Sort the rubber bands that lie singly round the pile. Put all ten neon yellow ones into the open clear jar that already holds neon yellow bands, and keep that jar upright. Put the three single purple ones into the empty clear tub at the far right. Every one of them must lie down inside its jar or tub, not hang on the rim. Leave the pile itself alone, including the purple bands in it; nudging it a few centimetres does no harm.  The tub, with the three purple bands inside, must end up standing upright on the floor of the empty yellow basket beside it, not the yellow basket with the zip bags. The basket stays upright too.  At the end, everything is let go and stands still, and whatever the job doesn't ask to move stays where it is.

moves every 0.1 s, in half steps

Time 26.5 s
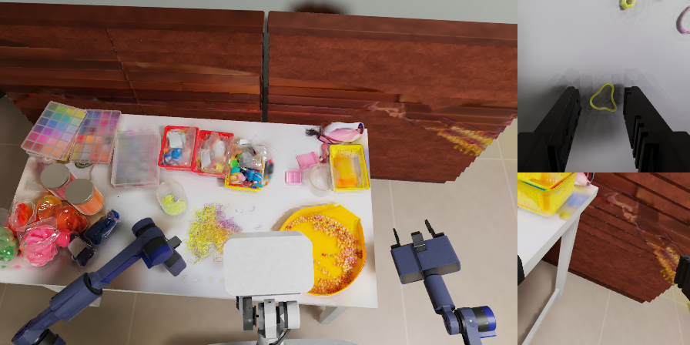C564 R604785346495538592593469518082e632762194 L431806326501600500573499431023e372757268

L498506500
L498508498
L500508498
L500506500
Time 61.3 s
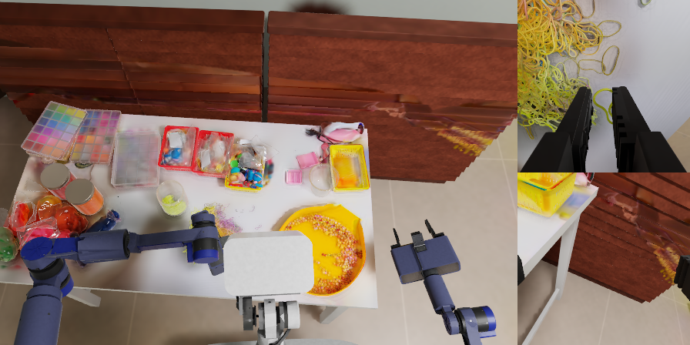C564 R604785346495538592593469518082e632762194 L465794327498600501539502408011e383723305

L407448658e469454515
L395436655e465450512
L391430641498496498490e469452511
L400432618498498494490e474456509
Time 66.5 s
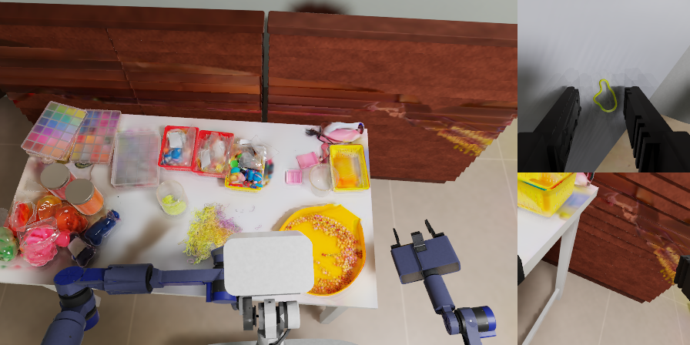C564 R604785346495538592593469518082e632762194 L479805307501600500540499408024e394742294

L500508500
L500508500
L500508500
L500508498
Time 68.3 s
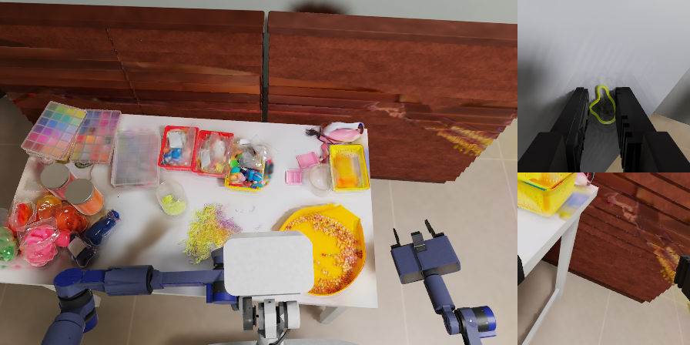C564 R604785346495538592593469518082e632762194 L479808307501600500540499408014e393743293

L494454510500500500487
L487406519500500500487
L491436518500500500487
L498484506
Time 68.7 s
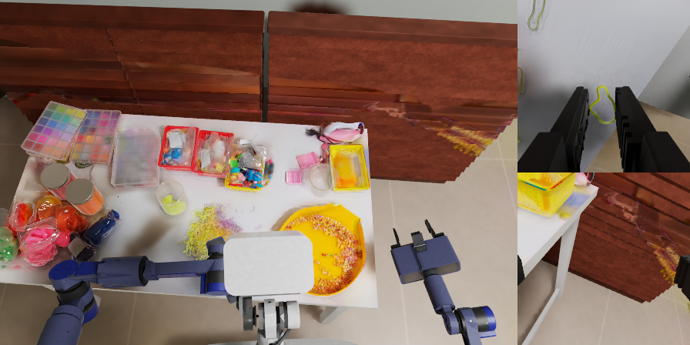C564 R604785346495538592593469518082e632762194 L477796310501600500540500409014e392739297

hold
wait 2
L493500512e496498502
L478496545502500502490e490488508
L456488586502500506490e481476515
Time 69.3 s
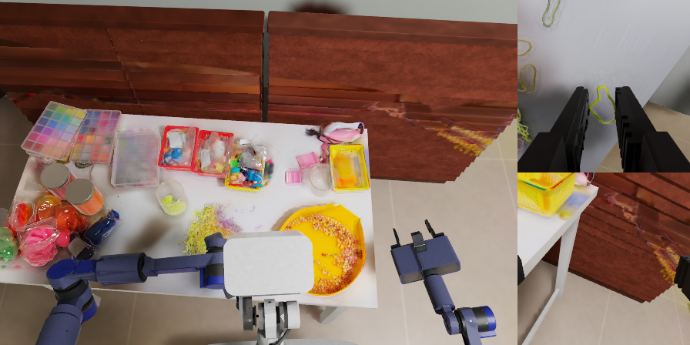C564 R604785346495538592593469518082e632762194 L474796315499600499539500408014e391737297

L434478619502498506490e473466521
L417466640502498504490e465458522
L401456650502498504490e463452524
L393444647e463448524
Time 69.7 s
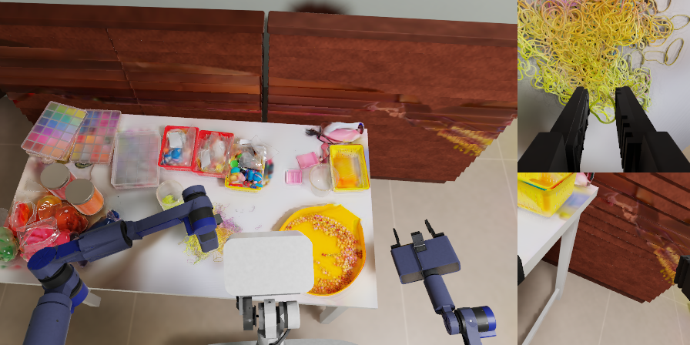C564 R604785346495538592593469518082e632762194 L455789345496600500539502408014e384729302

L392438635500496498490e463450520
L397438615500496496490e465452516
L410442592500498494490e471458513
L431452567500498494490e478468509
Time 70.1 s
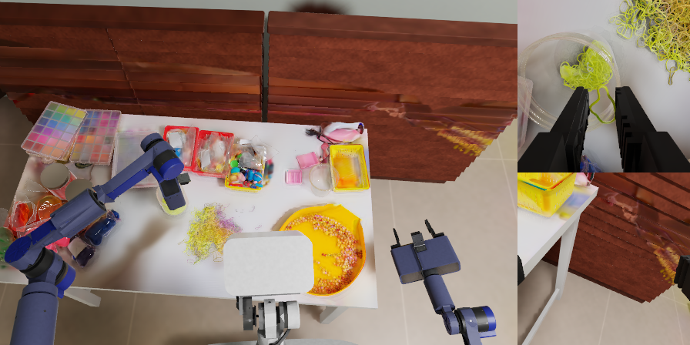C564 R604785346495538592593469518082e632762194 L435777367499600500540500409014e378720305

L458472538e488480505
L485490513e496492502
L498498502
hold
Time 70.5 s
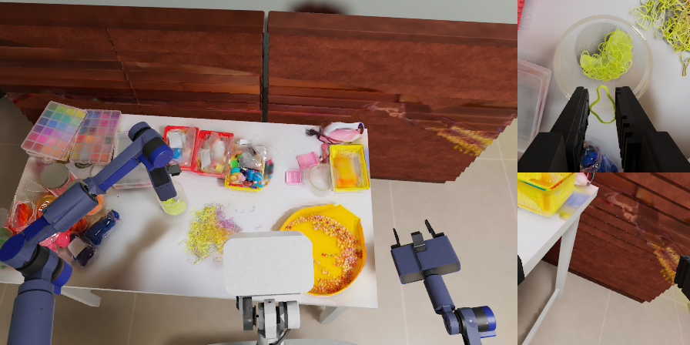C564 R604785346495538592593469518082e632762194 L431775370499600500542500409014e376718306

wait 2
L502546504e504518492
L500632502e513552477
L498652494e513560473
L498582492e507532484
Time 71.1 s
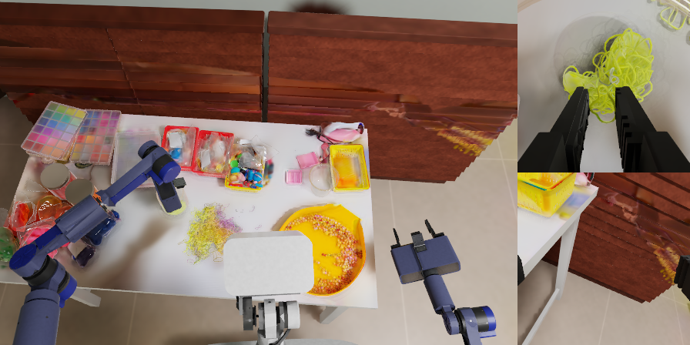C564 R604785346495538592593469518082e632762194 L431796370499600499541500409014e378726302

L500518498
hold
hold
hold
L500500500500500500514
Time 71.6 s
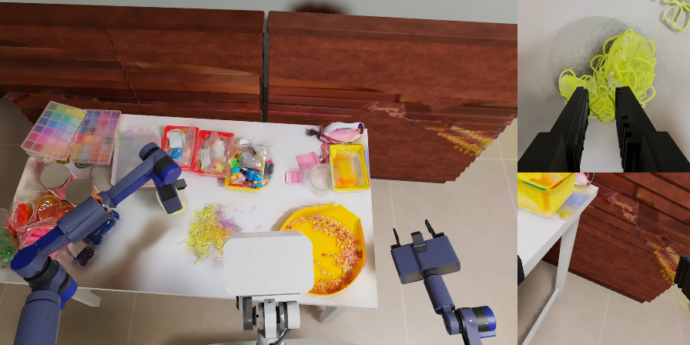C564 R604785346495538592593469518082e632762194 L431797370500600499541500409016e378726302

L500500500500500500508
L500498500
hold
L500452500500518500500
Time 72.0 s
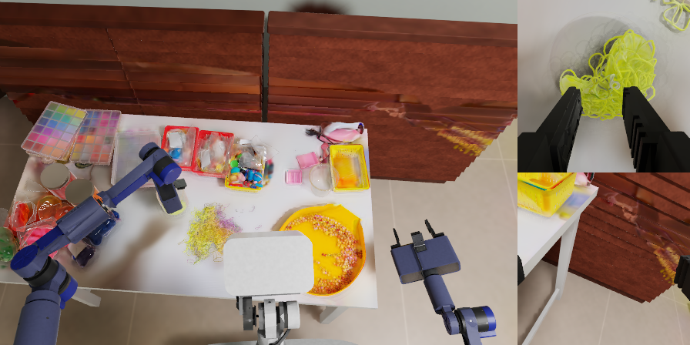C564 R604785346495538592593469518082e632762194 L431795370499600499538500408022e378725302

L500404500500534500500
L514388491500536498500
L527392477500536500500
L519438485500520500500
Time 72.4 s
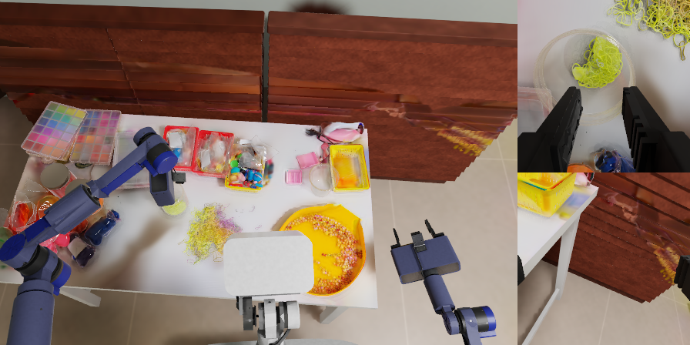C564 R604785346495538592593469518082e632762194 L434776368499600499516499401022e376718306

L504482498
hold
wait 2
L531520483500506502500e514508501
L603570439502518504500e548530500
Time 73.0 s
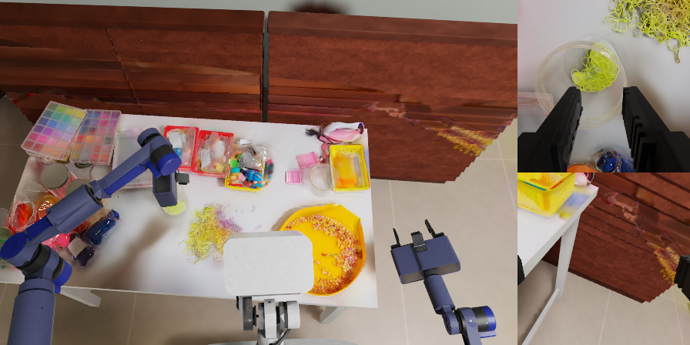C564 R604785346495538592593469518082e632762194 L440777365499600500511500401022e379719306

L680620374502532504500e584554494
L715636320498540500500e605564487
L693614307496540496500e599558481
L625570358498528496500e567540483
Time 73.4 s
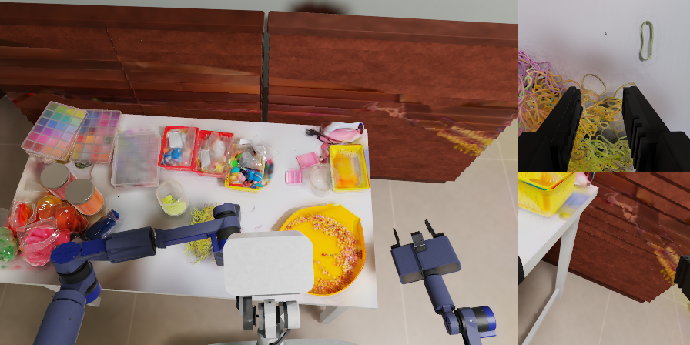C564 R604785346495538592593469518082e632762194 L479801330499600500484499401022e396729304

L549526440498510498500e528516491
L508504490
hold
hold
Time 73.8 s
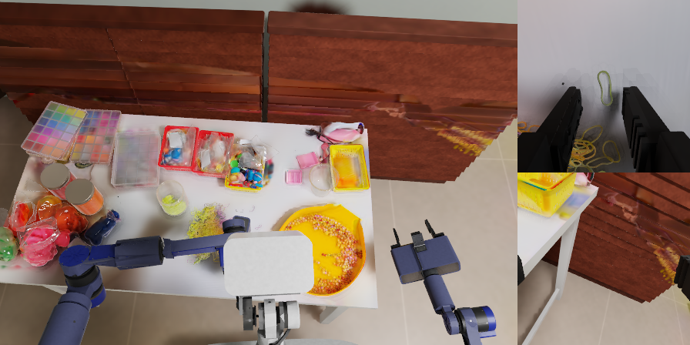C564 R604785346495538592593469518082e632762194 L483803326500600499482499402022e400731303

hold
L500504500
L500508500
L500508500
L500508498
L500506498
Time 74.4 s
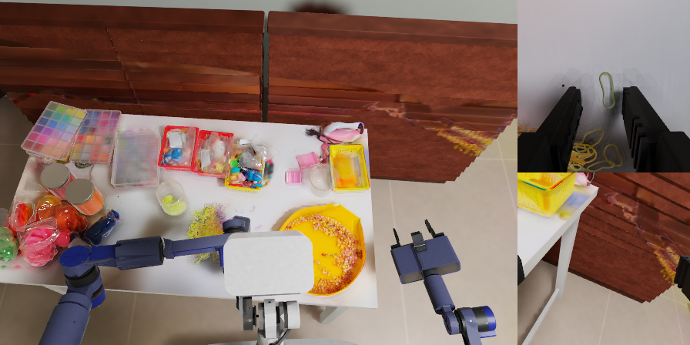C564 R604785346495538592593469518082e632762194 L483804326500600499482499402022e400732303

L500506500
L500506500
L498508500
L500508500
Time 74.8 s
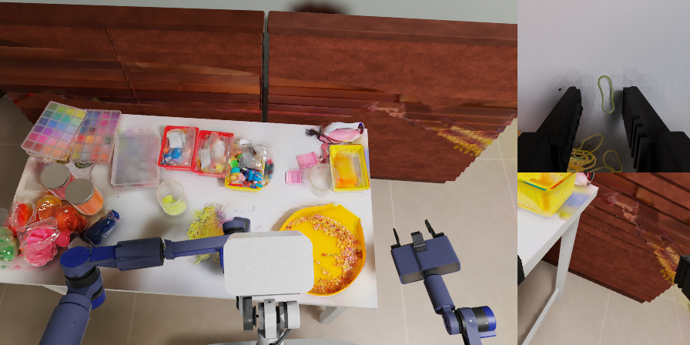C564 R604785346495538592593469518082e632762194 L483805326500600499482499402022e400732302

L500506500
L500506500
L500508500
L500508500
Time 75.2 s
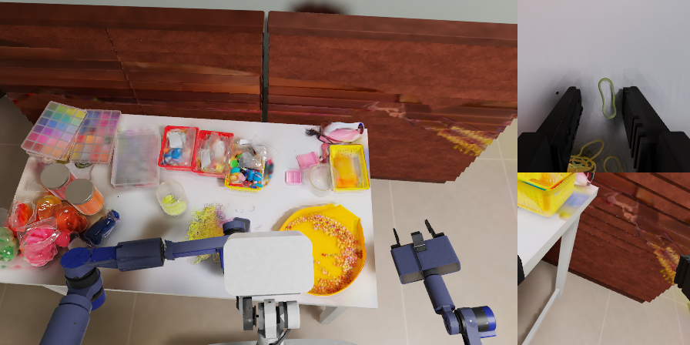C564 R604785346495538592593469518082e632762194 L483807326500600499482499402022e400733302

L500506498
L500504500
L500504500
L500504500
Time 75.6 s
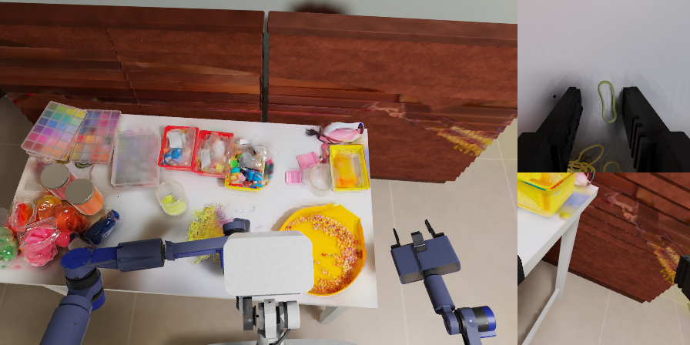C564 R604785346495538592593469518082e632762194 L483808326500600499482499402022e400733302

L500506500
L500506500
L500500500
L500500500
L500500500
L498498498
L498496500
hold
L500500500500500500479
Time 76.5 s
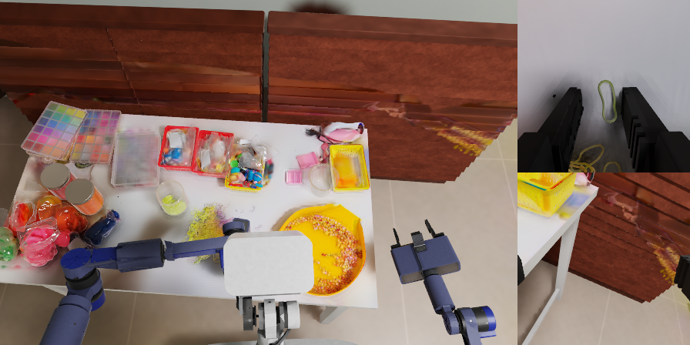C564 R604785346495538592593469518082e632762194 L483808326500600499482499402015e399733302

L500500500500500500479
L500452500500500500491
L500404500500500500494
L502386504500500500494
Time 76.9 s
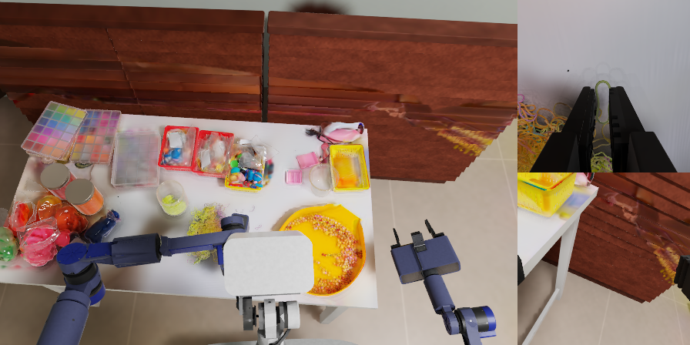C564 R604785346495538592593469518082e632762194 L482799326500600499483499402007e399730304

L500386502500500500494
L500434502
L502482502
hold
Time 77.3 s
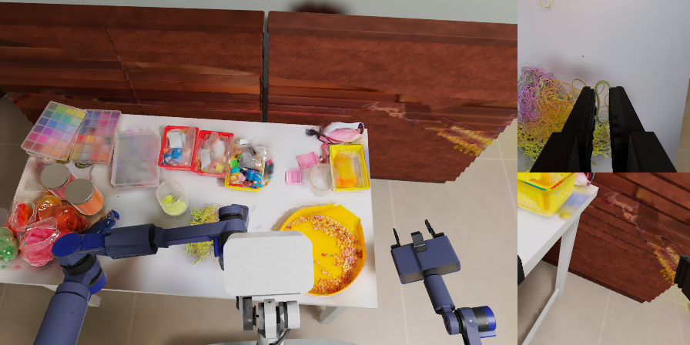C564 R604785346495538592593469518082e632762194 L483784326500600499482499402007e398723307

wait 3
L487502513e492496502
L456504548500502502494e472484507
L416502592498502506494e449466512
L382494625e433452513
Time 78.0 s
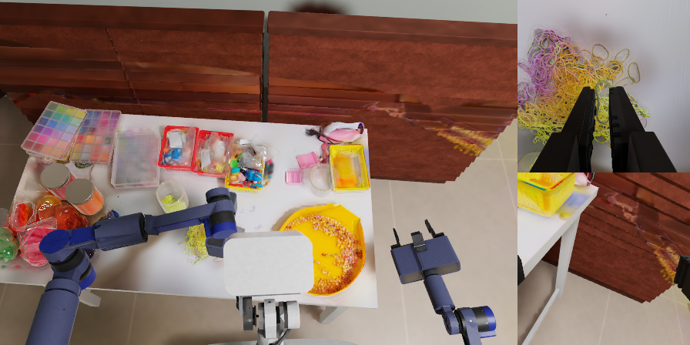C564 R604785346495538592593469518082e632762194 L470785339498600498480497402007e392719309

L357484640e419444510
L347474637e418442504
L356464621502496496494e426446499
L381464595504496494494e440456495
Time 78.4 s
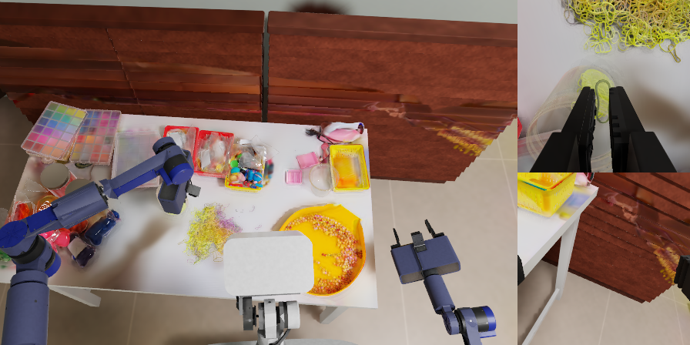C564 R604785346495538592593469518082e632762194 L440780366499600498481498402007e377709310

L423476557e462472496
L467490522e486490497
L494498504
hold
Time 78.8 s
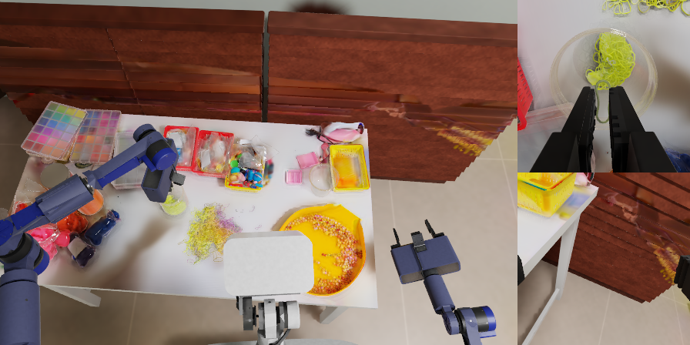C564 R604785346495538592593469518082e632762194 L433778371500600499482499402007e373707309

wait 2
L502540502e506522494
L502614502e521566483
L500632496e523576479
L502572490e513540487
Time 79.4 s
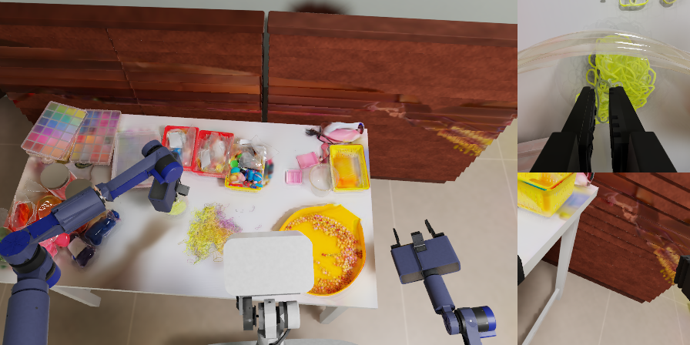C564 R604785346495538592593469518082e632762194 L434796370500600499482499402007e376716306

L502516496
hold
hold
hold
L500500500500500500518
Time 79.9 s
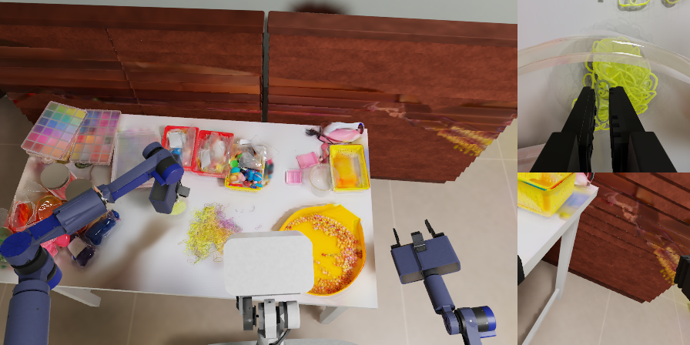C564 R604785346495538592593469518082e632762194 L434797370500600499482499402010e376717306

L500500500500500500518
L500500500500500500510
L500498500
L500450500
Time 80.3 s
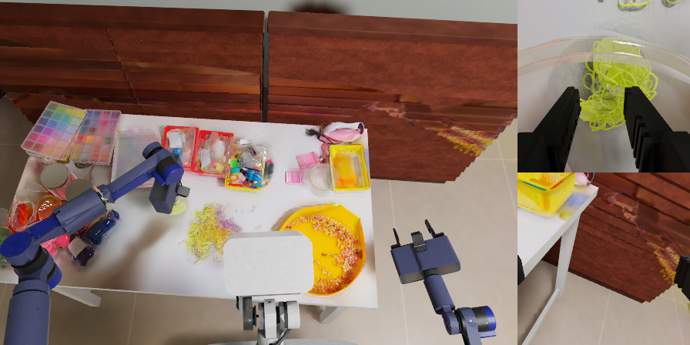C564 R604785346495538592593469518082e632762194 L434797370500600499482499402024e376717306

L500404500
L506402500
L514422497
L510460496
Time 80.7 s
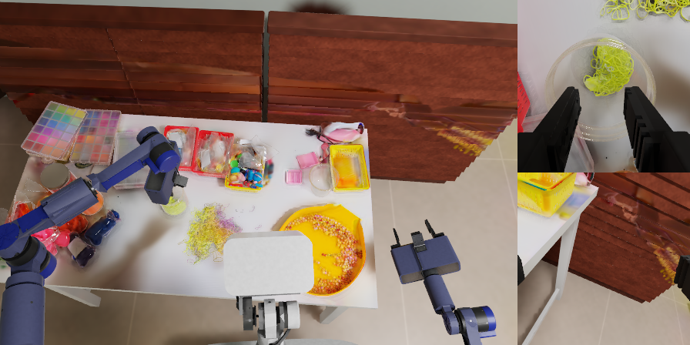C564 R604785346495538592593469518082e632762194 L435778370500600499482499402024e375709309

L502488500
hold
hold
L534514492e518500507
L624548470500500498500e569500519
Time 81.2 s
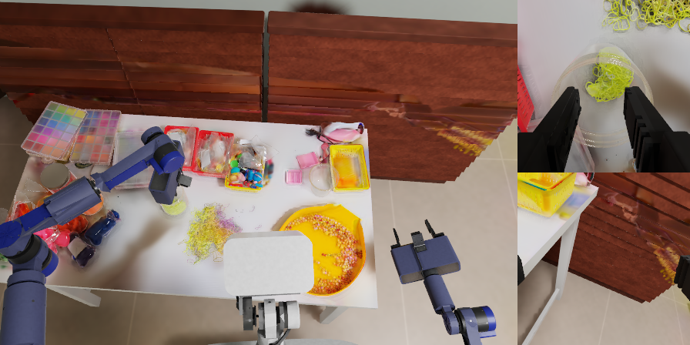C564 R604785346495538592593469518082e632762194 L442780369500600500483500401024e380708310

L715584432498502494500e629500530
L759602394498504494500e667498524
L748602371498504496500e676496510
L698584375500502496500e652494495
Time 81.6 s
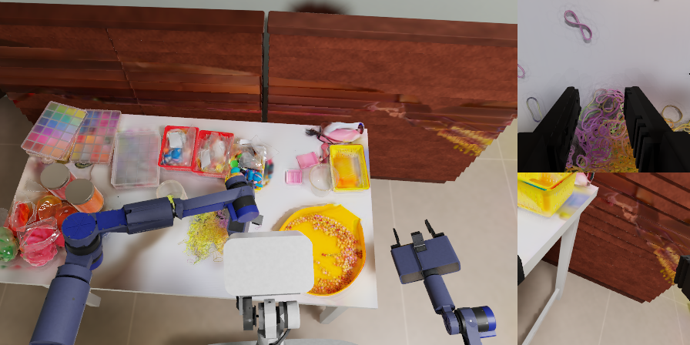C564 R604785346495538592593469518082e632762194 L492801346504600498483499402024e409708314

L620552415e596494492
L546518468e538498496
L506502496
hold
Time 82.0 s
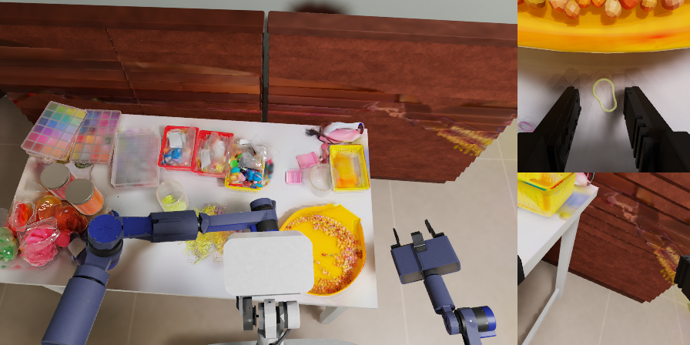C564 R604785346495538592593469518082e632762194 L502805339505600499482499402024e420708313

hold
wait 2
L502504500
L502508498
L500508498
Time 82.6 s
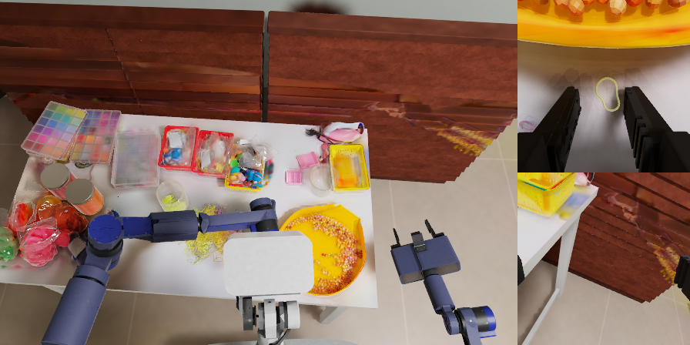C564 R604785346495538592593469518082e632762194 L502806339505600499482500402024e420708313

L500508498
L500508498
L500508498
L500506500
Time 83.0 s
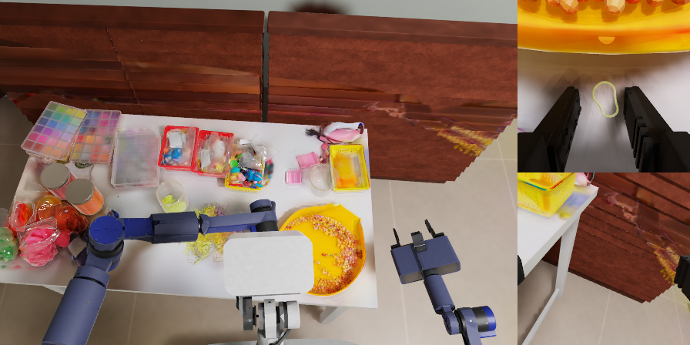C564 R604785346495538592593469518082e632762194 L502807339505600499482500402024e420709312

L500506500
L500506500
L500504500
L500504500
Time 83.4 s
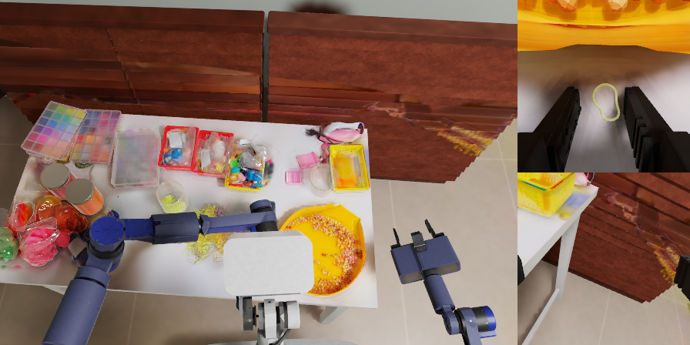C564 R604785346495538592593469518082e632762194 L502808339505600499483500402024e420709312

L502506500
L500506500
L500500500
hold
L500500500
L500498500
L498498500
